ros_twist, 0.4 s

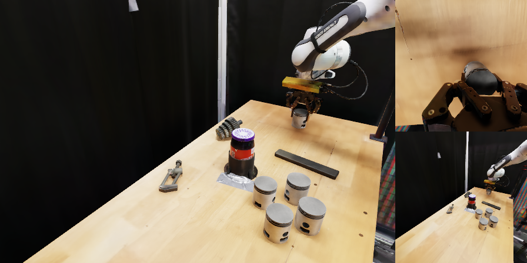R 612 -355 41, 0 0 -100, 99 -10 0, 58. Camera 412 612 475, 53 -69 -48, -80 -60 -3

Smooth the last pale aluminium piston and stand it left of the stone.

twist: {linear: {x: -0.058, y: 0.101, z: 0.082}, angular: {x: 0.00, y: 0.00, z: 0.00}}
gripper: {position: 0.017}
